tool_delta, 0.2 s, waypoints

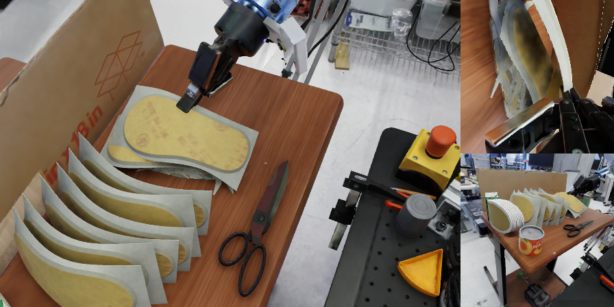R -64 582 511, -60 44 -67, -16 -89 -44, 5. Camera 670, 0 81 59, 100 0 0

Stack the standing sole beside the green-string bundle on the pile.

R504500500499503503495
